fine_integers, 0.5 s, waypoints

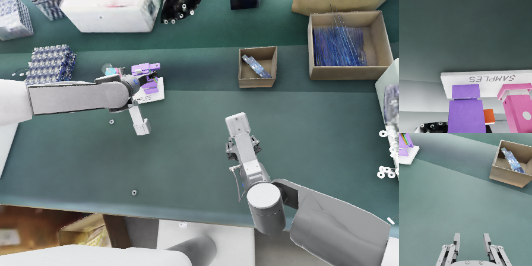R 356 -186 104, 72 22 -66, 29 -96 0, 37. L 589 140 90, 67 12 -73, -17 99 1, 60. Camera 152 -204 737, 33 19 -92, 6 -98 -18
35631,-18559,10447,-27303,-4045,-12281,3747,58864,13975,8979,-1951,23798,913,5983

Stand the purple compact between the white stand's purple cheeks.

35623,-18541,10439,-27306,-4050,-12276,3798,58746,14075,7430,-2050,23860,876,4656
